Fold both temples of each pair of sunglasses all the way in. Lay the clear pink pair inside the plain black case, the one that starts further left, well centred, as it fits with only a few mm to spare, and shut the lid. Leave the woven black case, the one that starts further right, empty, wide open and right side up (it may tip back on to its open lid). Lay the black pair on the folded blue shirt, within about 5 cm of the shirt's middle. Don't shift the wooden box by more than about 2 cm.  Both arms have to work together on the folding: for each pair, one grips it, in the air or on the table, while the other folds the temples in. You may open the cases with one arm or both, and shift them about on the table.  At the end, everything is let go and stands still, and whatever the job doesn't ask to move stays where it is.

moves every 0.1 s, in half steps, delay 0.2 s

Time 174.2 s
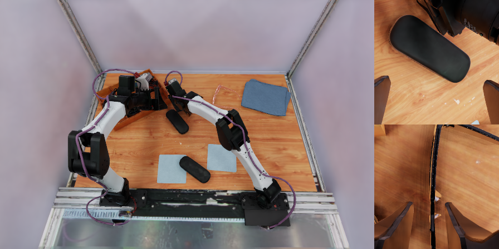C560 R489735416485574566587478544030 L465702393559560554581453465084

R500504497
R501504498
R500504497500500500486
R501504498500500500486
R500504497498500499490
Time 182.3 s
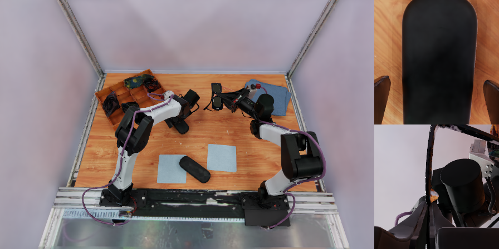C560 R531679390427496569493600498003 L481735393467582548579496561084

L503490502
L503492502
L502494501
L502494501
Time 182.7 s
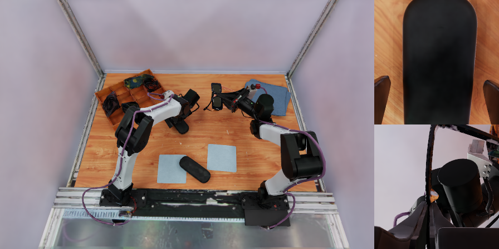C560 R531680390427497569493600498003 L481734393467582547579496561084

L502494501
L502494501
L500494503
L502494501
L500494503
L500496500
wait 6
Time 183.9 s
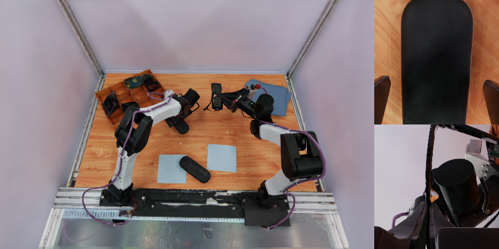C560 R531680390427497569493600498003 L481733394468582548579495561084

L498504499
L498502499500500500484
L498502499500500500484
L498502499500500500474
L498502499500500500484
